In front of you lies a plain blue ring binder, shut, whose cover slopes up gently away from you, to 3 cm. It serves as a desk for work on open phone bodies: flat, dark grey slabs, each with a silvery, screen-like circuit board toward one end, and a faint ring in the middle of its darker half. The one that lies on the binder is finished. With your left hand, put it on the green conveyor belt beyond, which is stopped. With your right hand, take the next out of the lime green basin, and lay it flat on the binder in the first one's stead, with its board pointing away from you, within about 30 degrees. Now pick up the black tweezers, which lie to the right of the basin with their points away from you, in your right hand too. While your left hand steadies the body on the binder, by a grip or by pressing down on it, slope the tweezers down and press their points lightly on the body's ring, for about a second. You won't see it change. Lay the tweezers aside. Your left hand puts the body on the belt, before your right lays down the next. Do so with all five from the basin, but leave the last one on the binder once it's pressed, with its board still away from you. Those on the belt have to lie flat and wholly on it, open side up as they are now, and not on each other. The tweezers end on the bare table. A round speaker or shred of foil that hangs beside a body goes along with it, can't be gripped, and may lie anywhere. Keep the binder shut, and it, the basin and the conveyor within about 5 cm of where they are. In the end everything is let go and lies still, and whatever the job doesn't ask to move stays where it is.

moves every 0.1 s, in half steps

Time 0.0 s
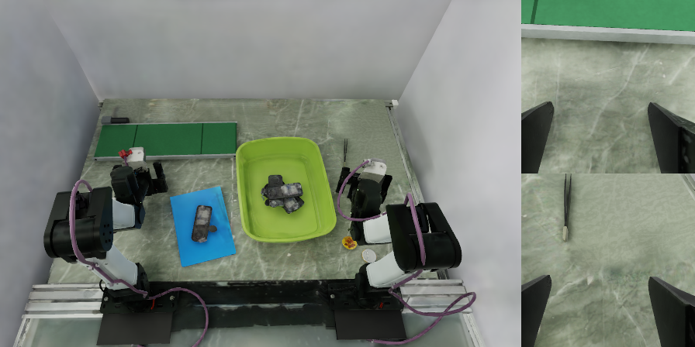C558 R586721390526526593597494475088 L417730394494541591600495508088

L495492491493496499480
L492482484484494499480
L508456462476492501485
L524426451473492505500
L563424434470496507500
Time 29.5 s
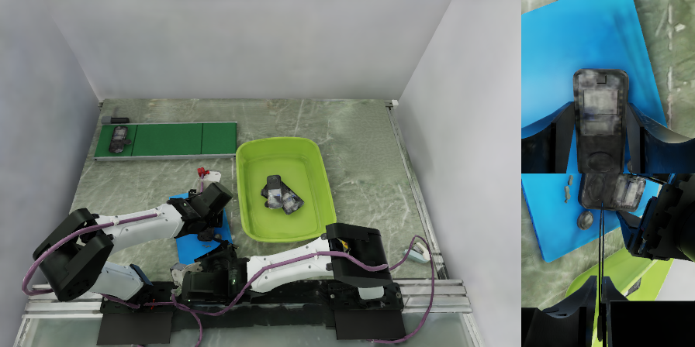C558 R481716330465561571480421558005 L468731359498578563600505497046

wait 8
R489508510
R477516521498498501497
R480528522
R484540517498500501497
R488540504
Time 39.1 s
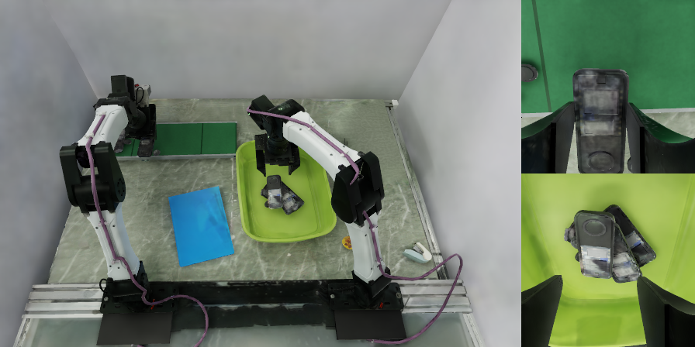C558 R518710385505598517600494508068 L413718424500586551600497505046

R480576492469490514500 L428508591510500506490
R498548510484494513500 L444502574512500505490
R502520521497496511500 L458490562513502507490
R497504524504496512500 L464480557515502508490
R490498523506496511500 L468476551517500507490
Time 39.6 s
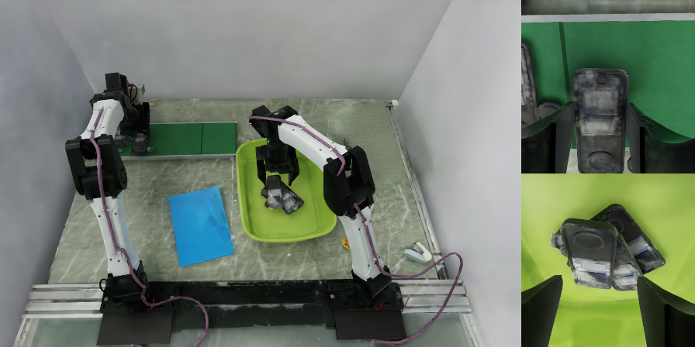C558 R520720383506600504599494508068 L405725431500588547600498505046

R486496521506496511500 L471478544517500507490
R485496519506496511500 L474476541517500507490
R485494519506496512500 L476470541517500507490
R485490519506496512500 L479466542519500506490
R485490519506496512500 L479462542519500506490
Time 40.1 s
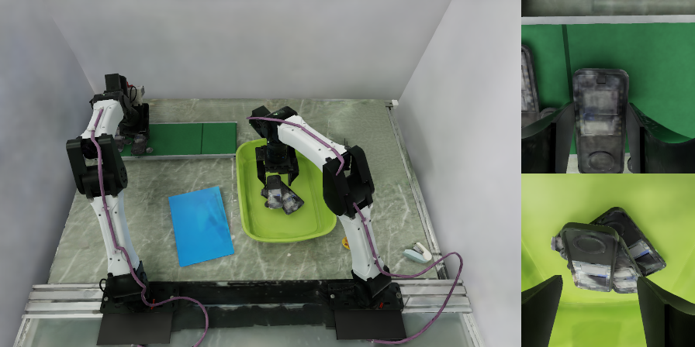C558 R520721383506600504599494509068 L404727431500589546600498505046

R487490518506496512500 L481462541520500508490
R489490514505496509500 L481462541520500508490
R491490509505498506500 L482466539519500506490
R494490505 L484476531516498505490
R495490503 L487484523511498503490
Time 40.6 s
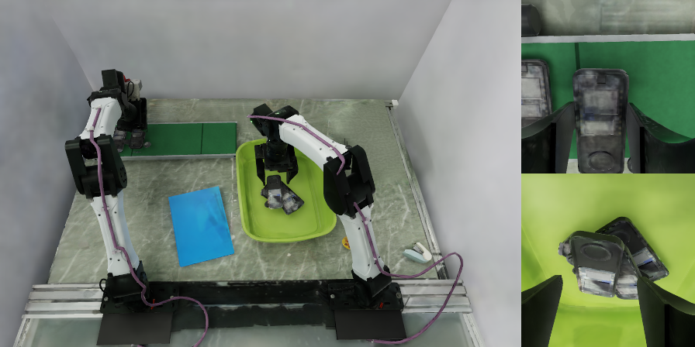C558 R518721385501600506599498510068 L402723435498586552600499505046

R498490501 L493494513506500503490
R498490501 L498498505
R497490499
R497490499
R500490500 L503504496
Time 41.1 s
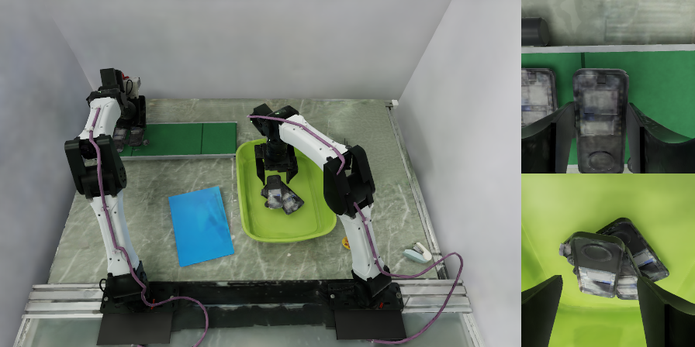C558 R518721385501600506599498510068 L401722437497584554600500505046

R501490502 L503504496
R501490502 L503504496
R500490500 L502504495
R500492500 L502504495
R500494500 L503504496
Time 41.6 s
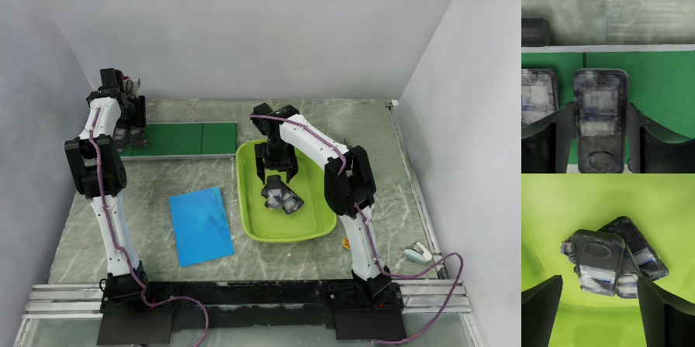C558 R518720385501600506599499510068 L401722437497584554600501505046

L502504495
L502504495
L500504496
L502504495
L503504496
L503504496
R506512499512508485500 L501520497
R509522500527518470500 L499536498
R504542487531518464500 L499542498
